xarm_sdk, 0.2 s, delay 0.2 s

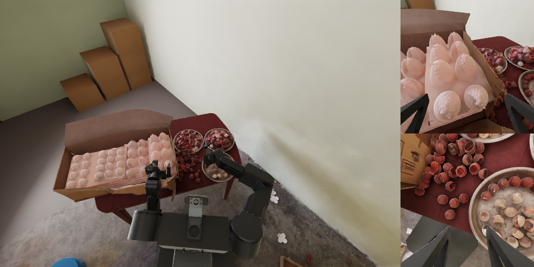R 466 -39 181, 21 31 -93, 60 -79 -13, 46. L 364 247 284, 93 2 -36, 3 -100 1, 99. Camera -110 -20 1204, 63 4 -78, 7 -100 1
right.set_servo_cartesian([465.8, -39.3, 180.5, -172.0, -20.7, 34.5])
right.set_gripper_position(394)
left.set_servo_cartesian([364.3, 247.3, 283.7, 178.8, -68.9, 2.5])
left.set_gripper_position(843)

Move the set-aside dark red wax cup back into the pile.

right.set_servo_cartesian([464.2, -66.1, 199.1, -173.7, -21.3, 34.4])
right.set_gripper_position(391)
